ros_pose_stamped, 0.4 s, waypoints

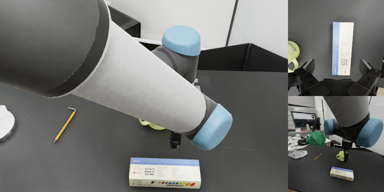R 432 -256 192, 0 0 -100, -100 -2 0, 85. Camera -76 -201 821, 71 3 -70, 4 -100 0
pose: {position: {x: 0.4320, y: -0.2564, z: 0.1916}, orientation: {x: 0.714, y: -0.700, z: 0.002, w: 0.000}}
gripper: {position: 0.0849}

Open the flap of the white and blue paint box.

pose: {position: {x: 0.4255, y: -0.2617, z: 0.1750}, orientation: {x: 0.701, y: -0.713, z: -0.002, w: -0.002}}
